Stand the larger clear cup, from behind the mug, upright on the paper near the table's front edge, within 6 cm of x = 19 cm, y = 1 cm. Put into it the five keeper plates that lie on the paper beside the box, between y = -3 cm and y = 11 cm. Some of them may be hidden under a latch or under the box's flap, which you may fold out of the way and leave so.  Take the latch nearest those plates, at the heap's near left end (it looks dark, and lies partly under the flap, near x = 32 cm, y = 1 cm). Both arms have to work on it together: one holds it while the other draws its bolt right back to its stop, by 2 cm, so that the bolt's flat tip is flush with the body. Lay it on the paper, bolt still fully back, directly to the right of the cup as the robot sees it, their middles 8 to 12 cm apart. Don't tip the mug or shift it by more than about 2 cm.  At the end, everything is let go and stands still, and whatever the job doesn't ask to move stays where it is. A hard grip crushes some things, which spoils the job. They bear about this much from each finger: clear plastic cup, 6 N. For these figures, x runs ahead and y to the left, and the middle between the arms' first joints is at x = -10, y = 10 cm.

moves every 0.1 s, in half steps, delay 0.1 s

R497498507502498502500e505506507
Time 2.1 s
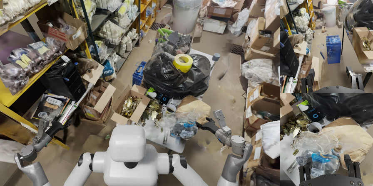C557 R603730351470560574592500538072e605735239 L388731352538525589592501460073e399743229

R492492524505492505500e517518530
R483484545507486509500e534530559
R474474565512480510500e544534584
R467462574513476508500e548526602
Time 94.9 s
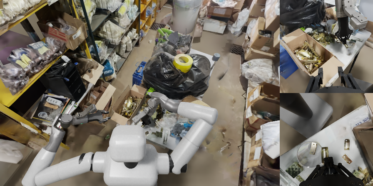C557 R512776359476595480436500577001e590683333 L455740362585540534538500407035e369733267

R521508477510500486499
R516512475510500486499
R509510482507498491499
R508512485505498491499
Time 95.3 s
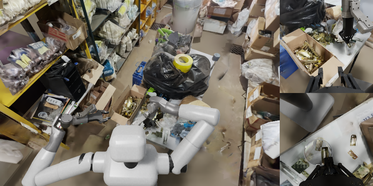C557 R516778356485598488436500577001e591680331 L455740362585540534538500407035e369733267

R508514485507500491499
R507514481507498491499e498502502
R505514483507498491499
R501514482505498491499
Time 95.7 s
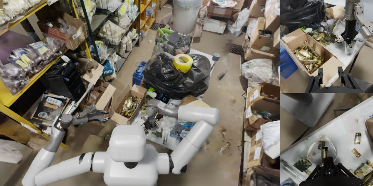C557 R517781354490599492437500578001e590679331 L455740362585540534538500407035e369733267

R501514484507498491499
R502512488505498493499
R500510490505498493499
R501510492505500493499
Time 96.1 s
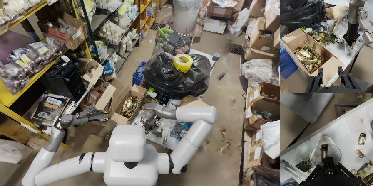C557 R518783353496600497437500578001e588679333 L455740362585540534538500407035e369733267

R498510490503498495499e494508511
R498510490501498496499e498510511
R498510488501500496499
R500508490501498496499
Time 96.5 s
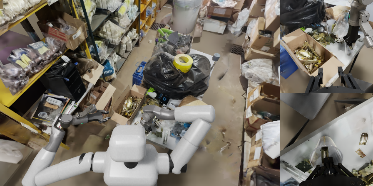C557 R518785352499600500438500578001e586679334 L455740362585540534538500407035e369733267

R499506492
R499506494
R499508494
R499508494
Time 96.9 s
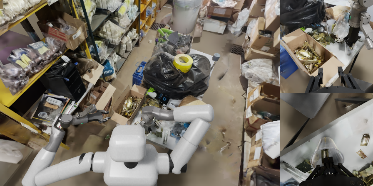C557 R517786352500600500437500578001e585679335 L455740362585540534538500407035e369733267

R501508494
R501508494
R501510494
R501510494
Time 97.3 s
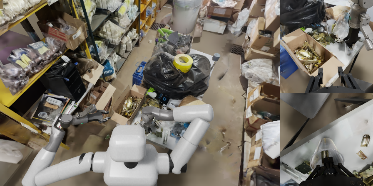C557 R517787352500600500437500578001e585680335 L455740362585540534538500407035e369733267

R503510493
R501508496
R501508494
R501506496
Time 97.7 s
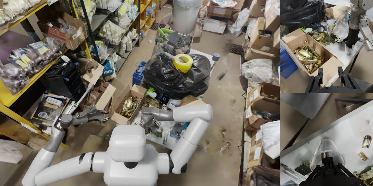C557 R517788352500600500437500577001e585680336 L455740362585540534538500407035e369733267

R501504496
R501502496
R501502496
R501502496
R499502496
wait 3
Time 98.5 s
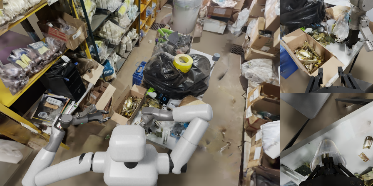C557 R518789351500600500437501577001e584681336 L455740362585540534538500407035e369733267

hold
R500500500502500500514
R500500500502500500506
hold
hold
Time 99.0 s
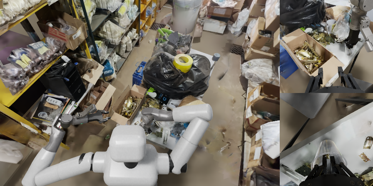C557 R518789351500600500436500577005e584680336 L455740362585540534538500407035e369733267

hold
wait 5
R500488500
R500478500
R500472498
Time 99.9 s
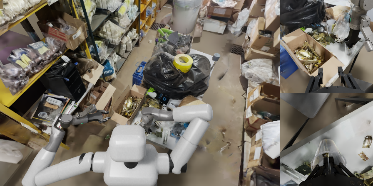C557 R518786351501600501437500577004e585679335 L455740362585540534538500407035e369733267

R500472498
R498472500
R498472500
R498472502
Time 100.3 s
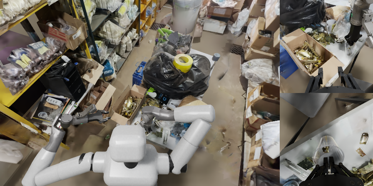C557 R518781351501600500436500577004e586677333 L455740362585540534538500407035e369733267

R497472507
R496472511
R492474515
R491476520
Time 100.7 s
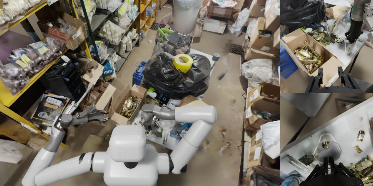C557 R517776352501600500436500577004e586675331 L455740362585540534538500407035e369733267

R491478522
R490480524
R490482524e481480495
R492488515e485482494
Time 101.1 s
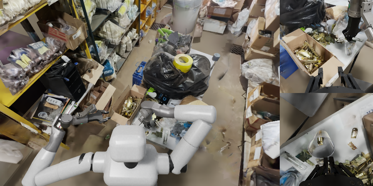C557 R515772355500600500436500577004e584673331 L455740362585540534538500407035e369733267

R502494510
hold
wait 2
R503504506e498502502
R506512513503494495500e493504509
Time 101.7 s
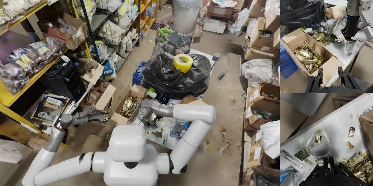C557 R515772357501600501436500576004e582672331 L455740362585540534538500407035e369733267

R510524525511486490500e484508517
R511536531514480488500e479512523
R510544537518474485500e474516528
R508550537520466483500e469520533
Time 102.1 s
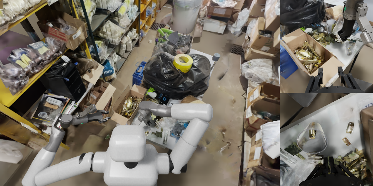C557 R517778364508599513426497568004e579674334 L455740362585540534538500407035e369733267

R500552536520462483500e467522536
R491550534518460483500e465526536
R483548531518456485500e465528534
R474546526519456489500e467528532
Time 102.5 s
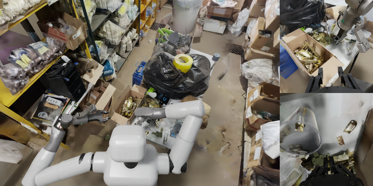C557 R516786374513594533410498543004e572678341 L455740362585540534538500407035e369733267

R468542517515460490500e468528529
R467538509511462492500e470528525
R468532505509468494500e475524520
R474524500507476495500e480520515
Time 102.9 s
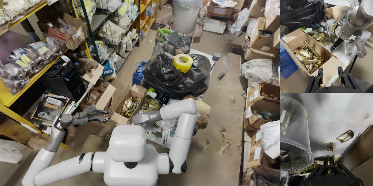C557 R509793378507589546401499517004e567683345 L455740362585540534538500407035e369733267

R483516495504486497500e487514510
R493508495e497506505
R497504496
R499502496
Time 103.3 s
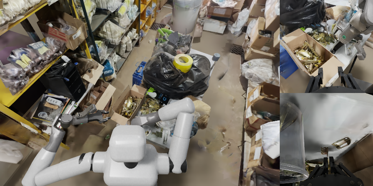C557 R507795378506588547401500511004e565685347 L455740362585540534538500407035e369733267

hold
hold
R500504500500498500511
R500508502500498500511
R503510504500500500508
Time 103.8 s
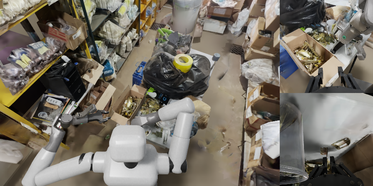C557 R507795378505588548401500510014e565685347 L455740362585540534538500407035e369733267

R501508504
R501506506
R501506506
R501506508e509516505
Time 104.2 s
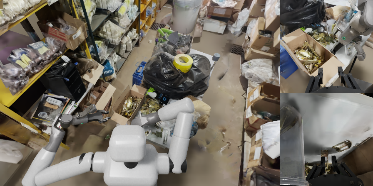C557 R507797378505588547401500510015e565687348 L455740362585540534538500407035e369733267

R501506508e509518507
R501506504
R501504504
R501504506
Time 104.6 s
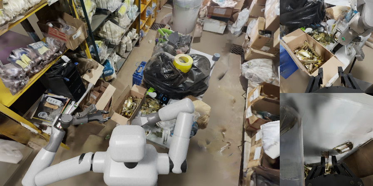C557 R508798379505588548401500510015e566689348 L455740362585540534538500407035e369733267

R501506506
R501506506
R501506506
R501506506
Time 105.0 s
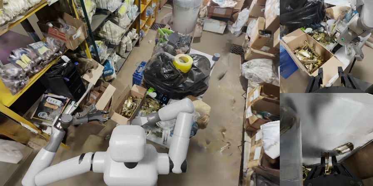C557 R508799380505588548401500510015e566689349 L455740362585540534538500407035e369733267

R501504504
Re507510503
Re507510503
hold
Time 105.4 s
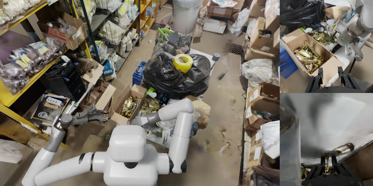C557 R508799380505588548401500510015e566690349 L455740362585540534538500407035e369733267

hold
hold
R502502502500500498484
R502502502500500500484
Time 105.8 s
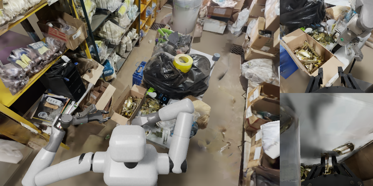C557 R508799380505588548401500511007e566690349 L455740362585540534538500407035e369733267

R500502500500498500493
hold
hold
hold
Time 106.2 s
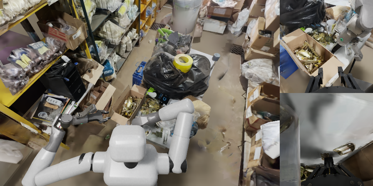C557 R508800381505588548401500510001e567690349 L455740362585540534538500407035e369733267

R500490498
R499478496
R498468498
R498466498
R498468498498500500499
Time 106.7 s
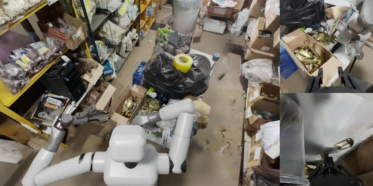C557 R508795380505588547400501510001e568688348 L455740362585540534538500407035e369733267

R497468496496502501499
R499470494492502503499
R503472491490502504499
R506474489490502504499e517476481
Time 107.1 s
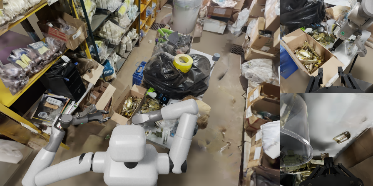C557 R509790378505591542401501511001e571685345 L455740362585540534538500407035e369733267

R506474487490502504499e513474482
R508476485492502501499
R507478483492502501499
R503478479492500503499
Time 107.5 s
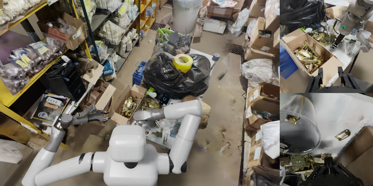C557 R510786374505594535401501513001e574682342 L455740362585540534538500407035e369733267

R503478479492500503499
R505480479492500501499e507476481
R505480479494502501499e503472481
R505486491
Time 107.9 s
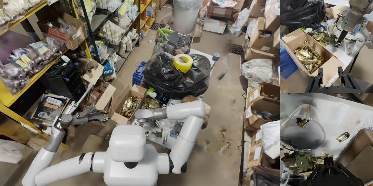C557 R511783369504596529401500514001e577680340 L455740362585540534538500407035e369733267

R502494498
hold
hold
R502492489496500501499
R505486481492500501499
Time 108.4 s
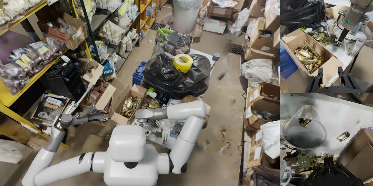C557 R512781368504596527401500514001e578677338 L455740362585540534538500407035e369733267

R503482479494500503499
R502482477494500503499e505480481
R502484475494500501499e501476480
R507484481496502501499
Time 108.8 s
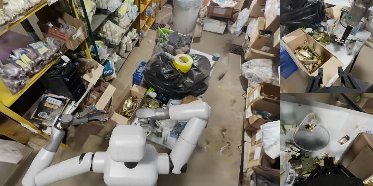C557 R513779363503597523401499514001e580676335 L455740362585540534538500407035e369733267

R506488477494502501499
R504488475492500501499
R502488475492500501499e503484483
R504490475492500501499e501480482
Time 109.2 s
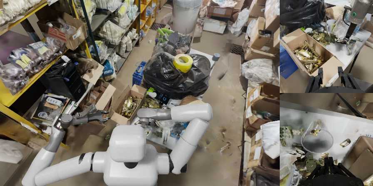C557 R514776357502599516401500515001e582674333 L455740362585540534538500407035e369733267

R508496476492502501499
R508500476490502502499
R506500485494500501499
R506506487494500501499
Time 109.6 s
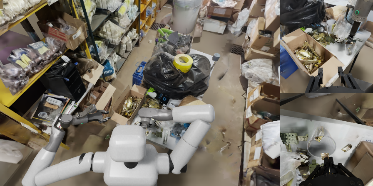C557 R515776354502599512401500516001e582672331 L455740362585540534538500407035e369733267

R508510485490502502499e499494494
R506512487490502502499e497492494
R508510497494502501499
R504512499494502501499
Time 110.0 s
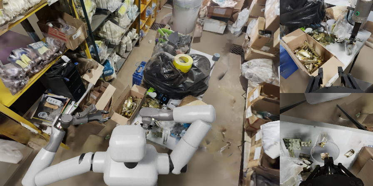C557 R517778351501600505401500517001e583672331 L455740362585540534538500407035e369733267

R504512501494502501499
R504510501
R503510504498502502499
R500510502
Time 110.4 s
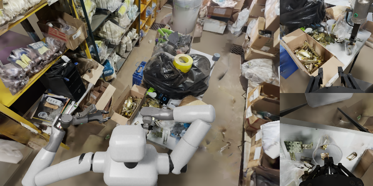C557 R518781351500600502402500517001e583673331 L455740362585540534538500407035e369733267

R500510502498502500499
R500510502
R501508504498500500499
R501508506
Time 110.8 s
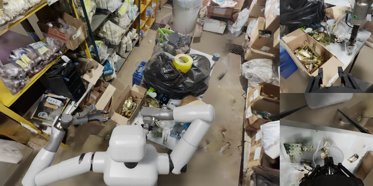C557 R518782350501600501402500517001e583674332 L455740362585540534538500407035e369733267

R501506506
R499504504
R499504504
R499506504e505514507
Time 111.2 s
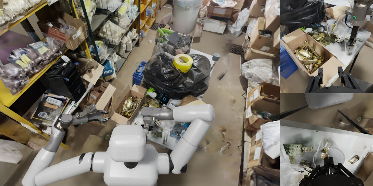C557 R518783350500600500401500517001e583675333 L455740362585540534538500407035e369733267

R499508504e506514509
R496506503
R497504505
R497504505
